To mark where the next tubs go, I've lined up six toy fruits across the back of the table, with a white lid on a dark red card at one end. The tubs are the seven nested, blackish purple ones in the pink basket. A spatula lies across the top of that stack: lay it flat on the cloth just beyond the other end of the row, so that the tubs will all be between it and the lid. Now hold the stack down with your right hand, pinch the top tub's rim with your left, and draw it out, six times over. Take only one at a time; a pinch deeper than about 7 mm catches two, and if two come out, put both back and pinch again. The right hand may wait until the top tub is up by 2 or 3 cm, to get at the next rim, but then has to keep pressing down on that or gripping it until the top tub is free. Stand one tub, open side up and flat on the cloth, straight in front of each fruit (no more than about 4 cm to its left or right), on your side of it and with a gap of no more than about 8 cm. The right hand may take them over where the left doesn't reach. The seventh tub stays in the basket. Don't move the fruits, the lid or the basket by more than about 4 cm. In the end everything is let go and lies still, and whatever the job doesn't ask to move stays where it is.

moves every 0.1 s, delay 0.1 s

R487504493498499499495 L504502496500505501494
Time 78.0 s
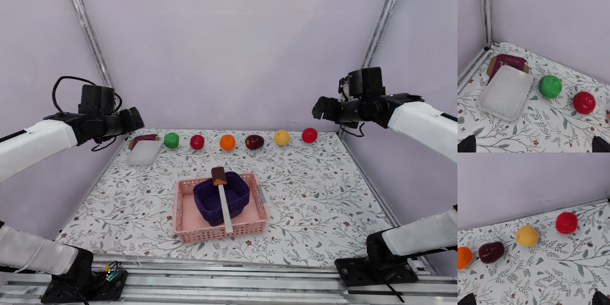C539 R584588409493552585596526492090 L414593405491549587594475524089

R474508486495497498495 L508504492499511503494
R464511479493497497500 L511505489499516504500
R475508484494499497500 L509497490502513503500
R480507485494502497494 L508491489504514503494
R480505485494503496494 L508491489504515504494
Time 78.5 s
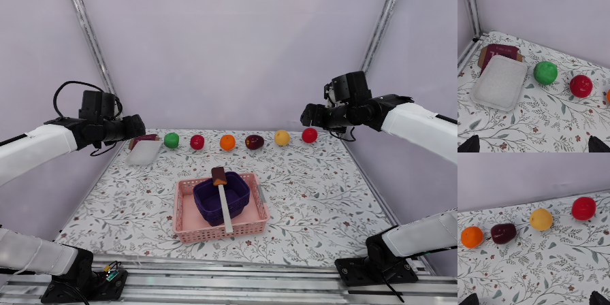C539 R572593402487558580597523499083 L417598402501553585597478512082

R473505482494502496500 L510493488504518505500
R478503486496502497500 L508492492504514504500
R482504486495503497495 L509492491504515504494
R481505486495503496495 L510492491504516504494
R473505482494502496500 L511494488504518504500
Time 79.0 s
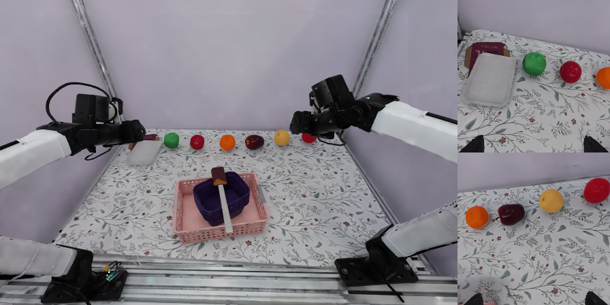C539 R561596396487565575598519501077 L420599399512554583598481498075

R478503486496502497500 L508493490504515503500
R481505486495503496495 L510494489503516504494
R481504486495504496495 L511495488503517504494
R473505482495502495500 L512498486502519505500
R479504485496502496500 L509497488502515504500
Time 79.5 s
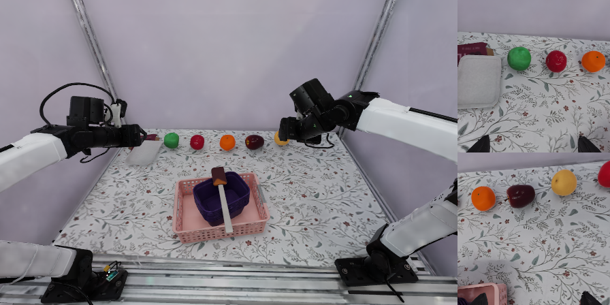C539 R547599389486572568599515504071 L423600395526554580596484479067

R481506485496503496494 L510498487502516504494
R482505486495503495494 L511498486502517504494
R474505483495502495500 L512499484502519504500
R479504486496502496500 L509498487502515503500
R481507485496502495495 L510498486503516504494
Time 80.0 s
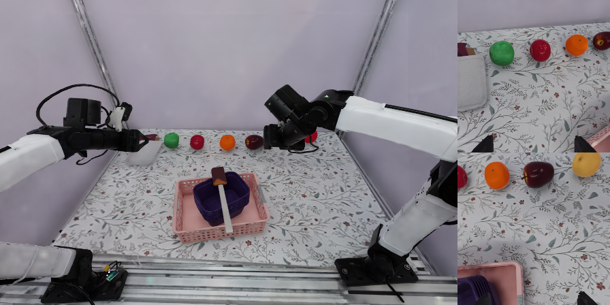C539 R534603382486577562599512508066 L427601392538556574592487462062

R481506485495503495495 L511499485502517504494
R474505483495502495500 L512500483502519504500
R468508479494500494495 L513501481502521505494
R469511478493500493495 L514501481502522505494
R474510480494501493500 L514501481502522504500
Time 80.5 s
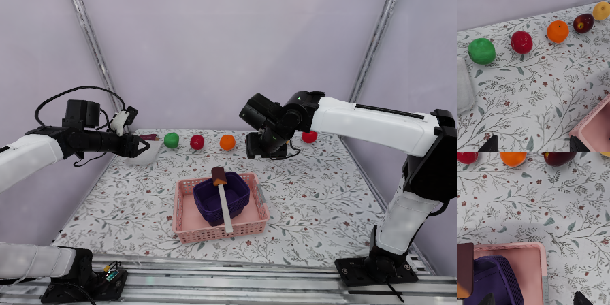C539 R523605376487582555599509510059 L430603388547558566585490448053

R474510480493501493500 L515500481502523504494
R474510478493500493500 L516500481501524504494
R478508480493500494500 L514499484501522504500
R477510478492499494492 L515499484501524504493
R479511478492499494492 L516497484502525504494
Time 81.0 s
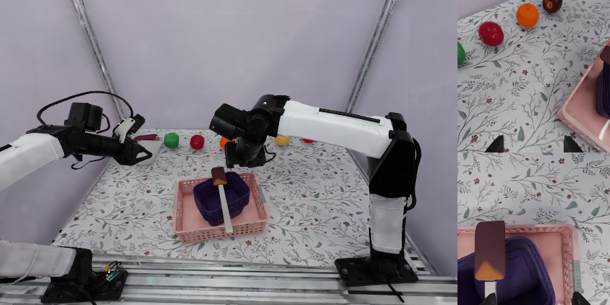C539 R507609368489587548599505514054 L435607381559563551569494428043

R484508482494500494495 L514495485502522503500
R486510482494500494500 L514495485502521502494
R490509483494500494500 L514495484502520502494
R491506486495500495500 L515495485502520501500
R494506488496500495500 L513494487502517501500
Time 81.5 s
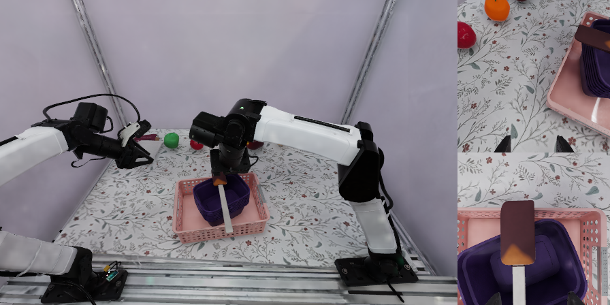C539 R497612363490590542599503516050 L437609377565566537553496415034

R497506489496501495495 L513494488502516500494
R499505490497501496495 L513493488502515500494
R499504491497501496500 L513492489501515500500
R500504491497501496500 L512492490501514499500
R499504492498500497500 L512492490501513499500
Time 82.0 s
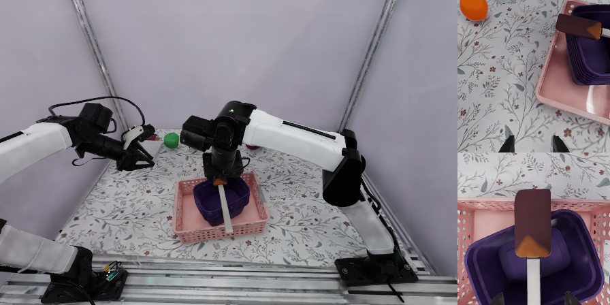C539 R494613360490592539598503517045 L440610374567569528541498409029

R500505492498500496500 L511493489501513499500
R501505492498500496500 L511493490501511499500
R502504494498501496500 L509491493501509498500
R505505495499501496500 L508491495501507497500
R507503496499501496500 L507490496501505497500
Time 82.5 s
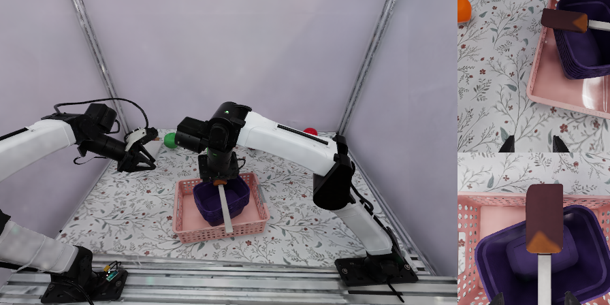C539 R491614359490592537598503518045 L441611372568570522533498406029

R507502497499501497500 L507489497501504496500
R507501497499501497500 L507489497501504496500
R507501497500501497500 L506490498500504497500
R506501498500501497500 L504494498500503498500
R504500498 L502498498
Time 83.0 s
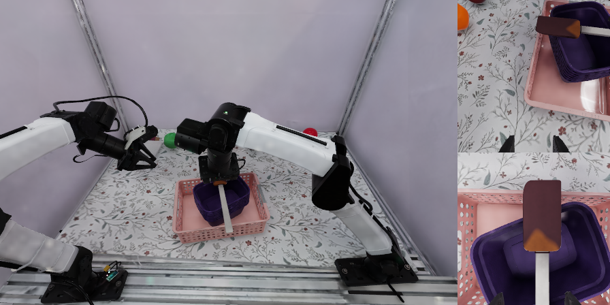C539 R492615358492593536598502518045 L442608372570568521530499405029

R503500499 L501501498
L500502499
R500499502
R499499503 L499502500
R499498503 L499502500
R499499502
R499499502
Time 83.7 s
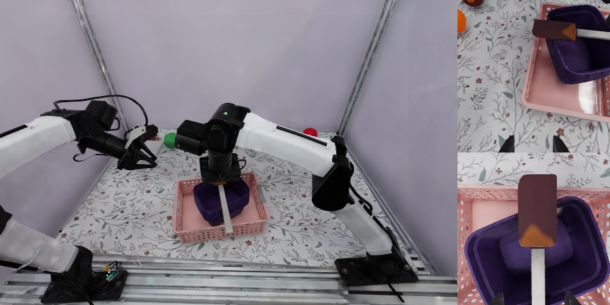C539 R493614357493593536598501517045 L443608371571568520529498404029

R500501502
R500501502
R500502501
hold
hold
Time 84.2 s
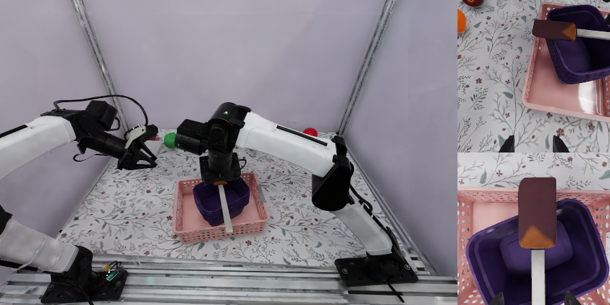C539 R493614358493593537599500517045 L443608371571568520529498404029

hold
R501512501
R502522501499500499500
R501518501
R495503502501500506500
R493491501502500509500
R496493501502500508500
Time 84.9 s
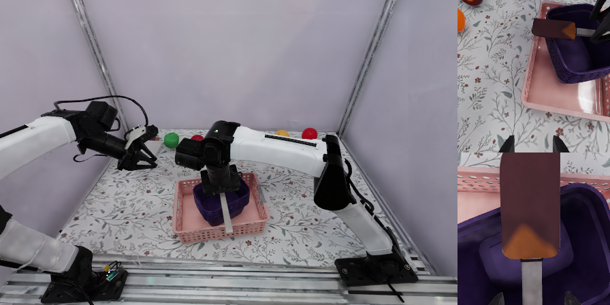C539 R495627357501594535598492517045 L443608371571568520529497404029

R497493500502500507500
R497489501502500507500
R497487501502500507500
R497486501502500507500
R498488500501500507500
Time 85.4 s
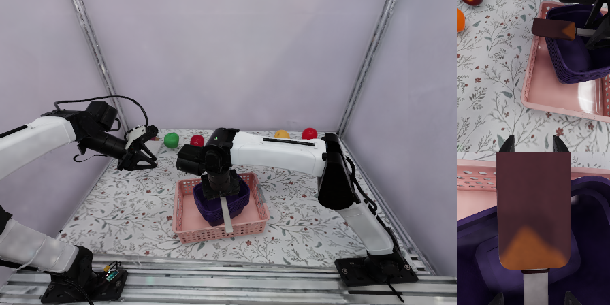C539 R495631358501594535598493517045 L443608371571568520529497404029

R499489500501500507500
R498489500501500507500
R498485500501500507500
R497482501502500507500
R498480500501500506500
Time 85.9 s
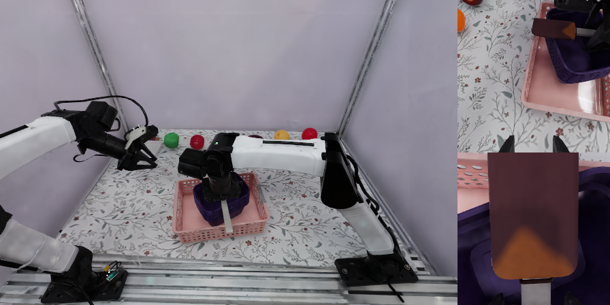C539 R494634358500594535598494517045 L443609371571568520529497404029

R499480500501500506500
R499480500501500506500
R499480500501500506500
R499482500501500505500
R500488500500500503500
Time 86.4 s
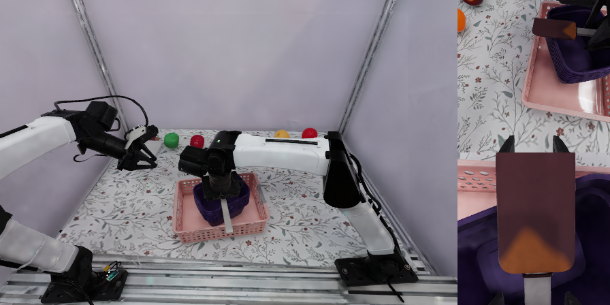C539 R494630358496593536598498517045 L443609371571568520529498404029

R500497500
R500504500
R500505500
R500505500
R500505500
R500505500
R500505500
R500505500
R500504500
R500504500
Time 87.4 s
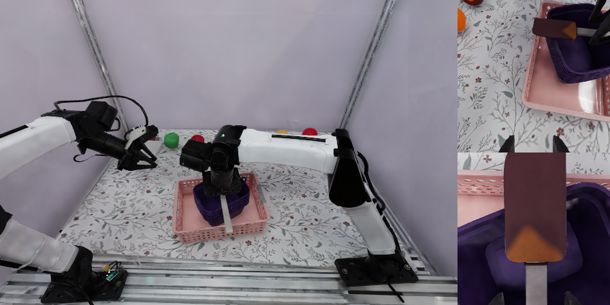C539 R494628358494593537599499517045 L443609371571568520529498404029

R500504500
R500503500
hold
hold
hold
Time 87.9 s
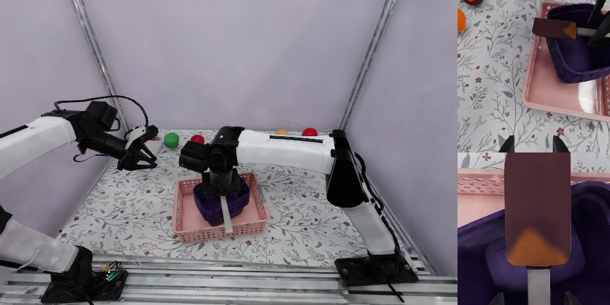C539 R494629358495593536599499517045 L443609371571568520529498404029

hold
R500500500501499500495
R500500500501500500495
R500500500501500500490
R501500500500500500490
R502500500500500500490
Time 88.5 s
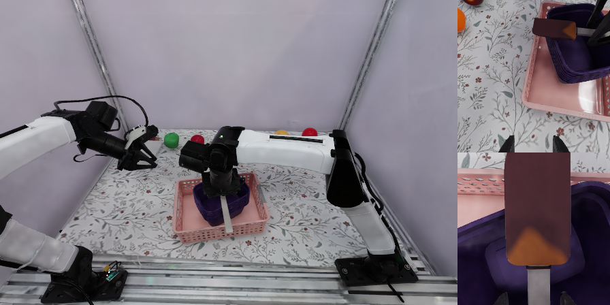C539 R494629358495593536599499517033 L443609371571568520529498404029

R502500500500500500490
R502500499500500500490
R501499500500500500490
R501498500501500500490
R500497500501500501490
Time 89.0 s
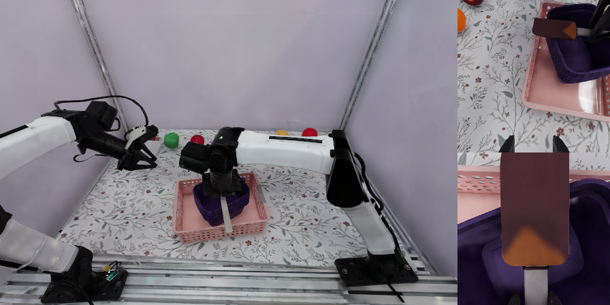C539 R494630358496593536599498517017 L443609371571568520529498404029

R500497500501500501491
R500497500501500501495
R500497500501500501495
R507485505501500501495
R514472510501500500505
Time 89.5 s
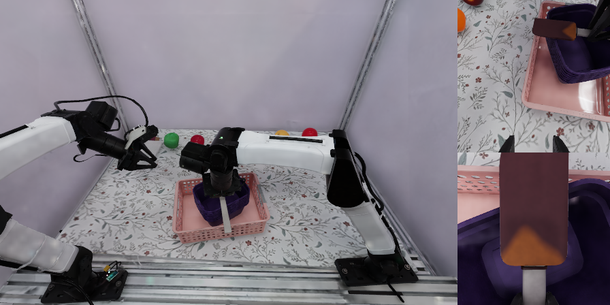C539 R494630358496593536599498517016 L443609371571568520529498404029

R520461514
R529463521501501501500
R536470525
R539482524500500502500
R537491525500500502500
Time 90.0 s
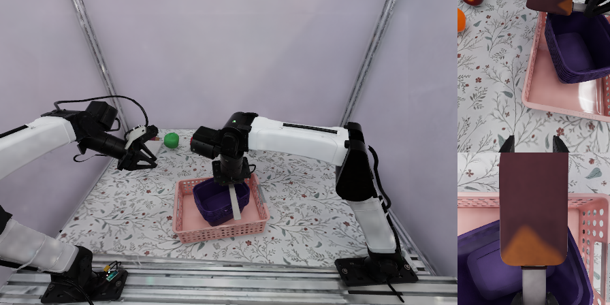C539 R506622365499593536599496514017 L443609371571568520529498404029

R530497526
R527501526500499503500
R517499520500498504500
R517496521501498505500
R519496522501498505500
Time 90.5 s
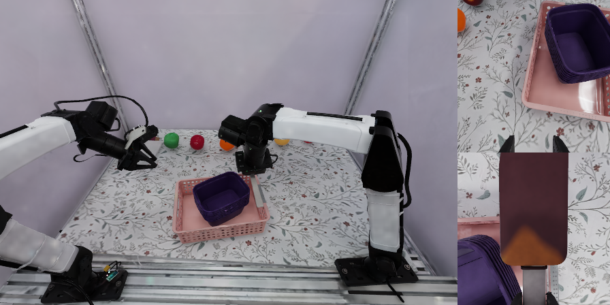C539 R520623374501593536599495510017 L443609371571568520529498404029

R526498524501499504500
R520496522501499504500
R520496522501499504500
R519497523501498504500
R526500525501498504500
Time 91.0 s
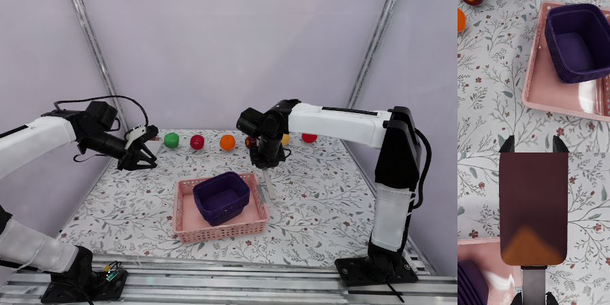C539 R532624382501594535600495508017 L443609371571568520529498404029

R520498522501498504500
R520497523501498504500 L509501500499499500500
R518496524502497505500 L518503501498497500500
R524499526501498504500 L526504501497496499500
R521499523501498504500 L522503502497496499500
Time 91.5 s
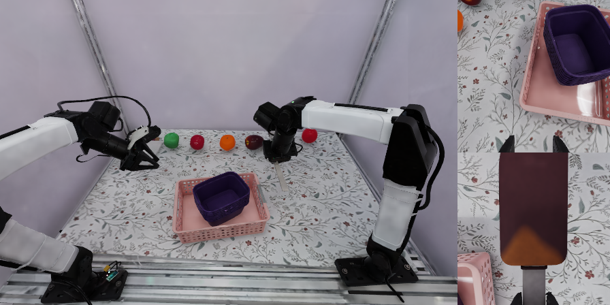C539 R543625389502594535600496506017 L446609370571568519529496404029

R520497524502498504500 L521501505498494499500
R520498524502497504500 L522500507498494499500
R525498527502497504500 L527503506497494500500
R521497524502498504500 L522503506497494500500
R520497524503498504500 L521505508497493500500
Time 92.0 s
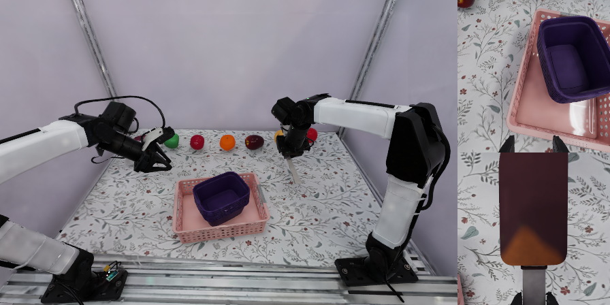C539 R558627399503594534600496502017 L456610369571568518532493405029

R519498524503497504500 L522507510496493500500
R525499528503497504500 L527510509495493500500
R521498525503498504500 L523510508496494500500
R522499527502498503500 L523508509496494500500
R520501527502497503500 L524506510497493500500
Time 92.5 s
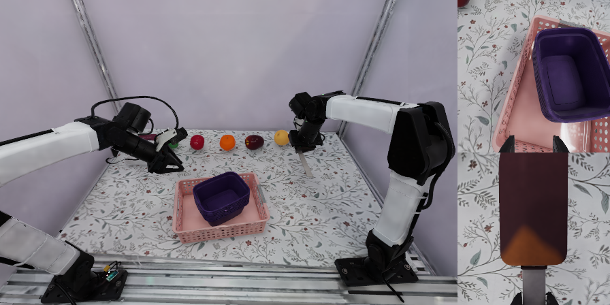C539 R570627406503594535600497499017 L464611369570569519536489407029

R524503531501497503500 L528508510496494500500
R519503530502498503500 L524506510497494500500
R520503533502497503500 L525502512498494499500
R519503533502497503500 L527497514500493498500
R524502538503497503500 L532496514500494498500
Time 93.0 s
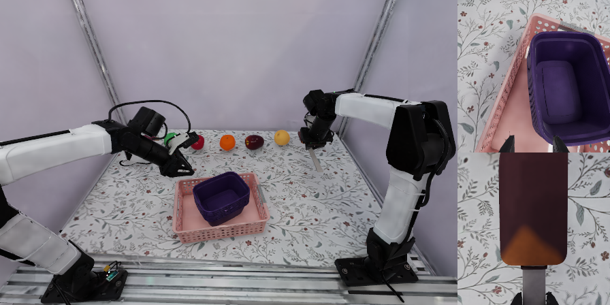C539 R581629413503594534600497498017 L472616369568572517541483410029

R521502533503498503500 L528495514501495498500
R521503533503498503500 L528494514500494498500
R521503533502497503500 L528495514500493497500
R525502538503497503500 L533495513500493497500
R522504532502498503500 L529495513500495497500
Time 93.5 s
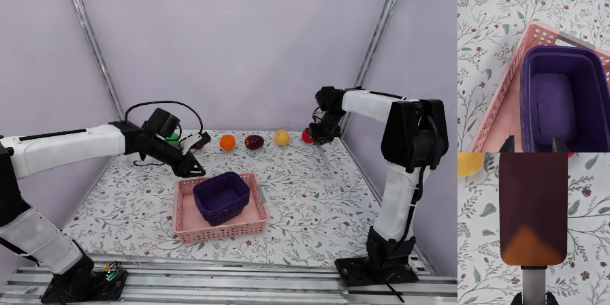C539 R593629423503594535600498496017 L481618369567572517544480413029

R524506529501498502500 L520493513501495498500
R523505530501498502500 L512491514503496498500
R526504535502498503500 L508491512503497498500
R523505528501498503500 L508491511504498498500
R524511525500498503500 L508491510504499498500
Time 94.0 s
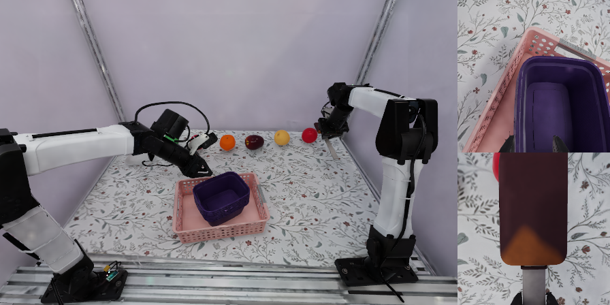C539 R606630432505593536600498493017 L484618370566573518547478415029

R523514525499498503500 L508491510504499498500
R526516530500498503500 L507492508503499498500
R521515525500498503500 L505496505
R520524521500498503500 L502500502
R516529519500497503500
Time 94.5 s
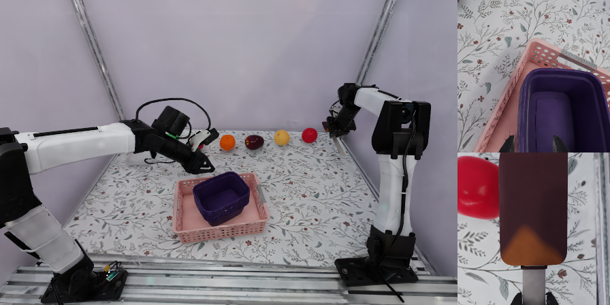C539 R617636439506594535600498491017 L486616372567571521548480414029

R517533524501496503500
R514528525502496502500
R513528525504497502500
R509524523505497502500
R507522523506497502500
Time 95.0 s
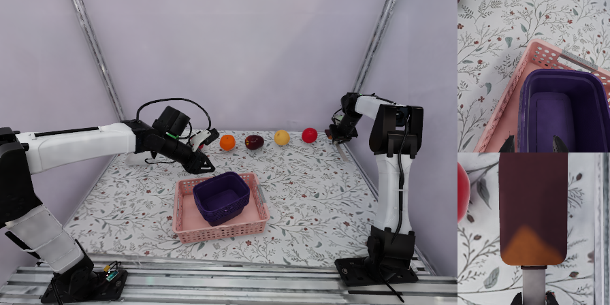C539 R623646442505595532600498491017 L486616373567571521548480415029

R507523522505497503500
R506524519504497503500
R505522517503497503500
R503515516504498502500
R500511515504498502500
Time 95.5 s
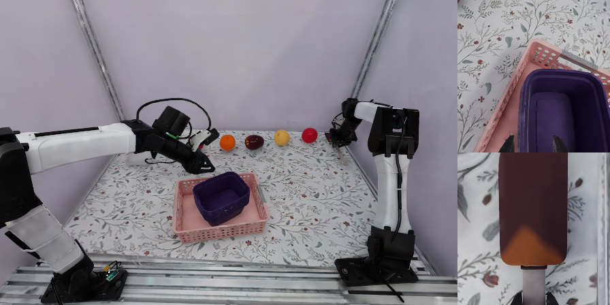C539 R626654444505595532600498492017 L486616373567571521548480415028

R499509515505498502500
R499511514504498502500
R499515512503498503500
R499518510502498503500
R498517509502498503500
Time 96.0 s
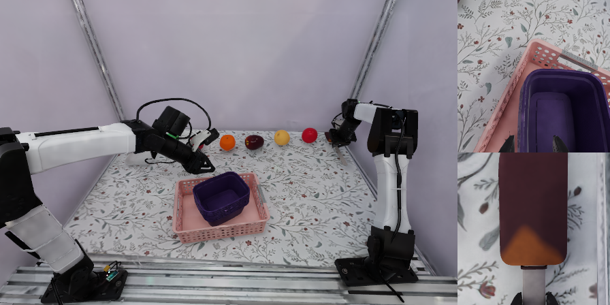C539 R627654446505594534600498492017 L486616373567571521548480415028

R498514508502498503500
R498512507502498503500
R498511507502498503500
R498511507501498503500
R498510507501498503500
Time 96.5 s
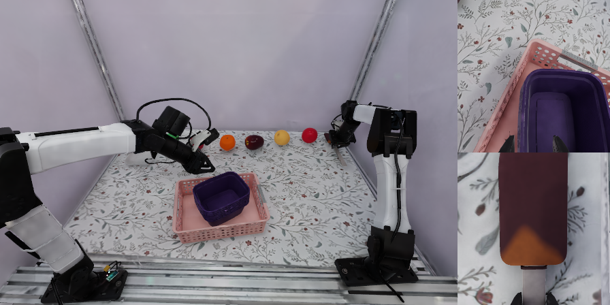C539 R627656447505594535600498492017 L486616373567571521548480415029

R498509506501498502500
R499504506
R500500500500500500500
hold
hold
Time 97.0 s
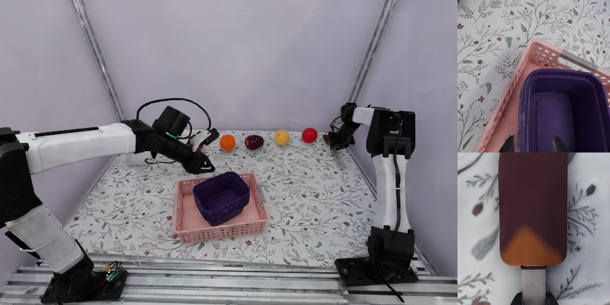C539 R626658447503594534600500493016 L486616373567571521548480415028

hold
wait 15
R500500499500500500521
R500500500500500500521
R499500500500500500517
hold
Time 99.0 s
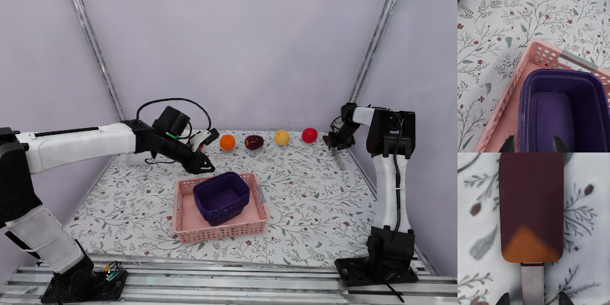C539 R627658447503594534600499493037 L486616373567571521548480415028

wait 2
R499493500
R499486500
R499474499
R499461499
R500450499
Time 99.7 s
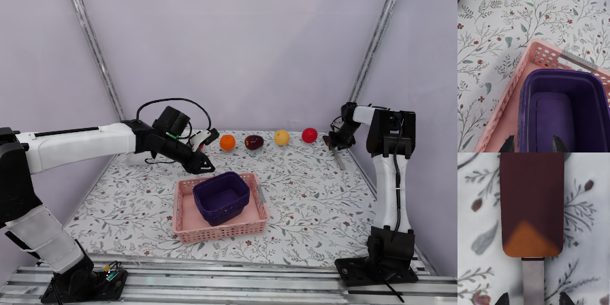C539 R627657446503595532600500493037 L486616373567571521548480415028

R499443498
R488451489503494502500
R477459482504488504500
R465467475506482506500
R458467476509478507500
